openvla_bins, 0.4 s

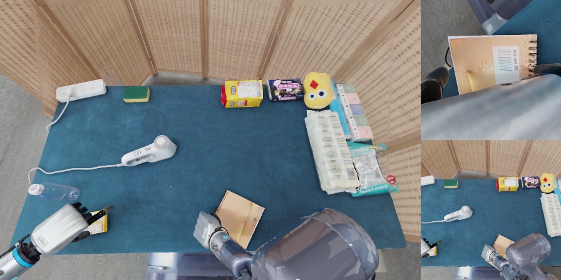R 27 325 630, 41 59 70, -70 -29 66, 102, tips 13 60 148, 11 155 151, -5 80 82, -21 79 76, -36 78 70. L -338 240 560, 31 23 92, 65 -76 -3, 95, tips -8 65 145, -2 154 153, 12 74 84, 26 81 77, 40 82 66. Camera 749, 0 -36 -93

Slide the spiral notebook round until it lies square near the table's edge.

126 112 114 132 112 123 231 128 129 128 128 127 128 128 128 128 128 128 128 128 128 128 128 128 128 128 128 128 253 128 128 128 128 128 128 128 128 128 128 128 128 128 128 128
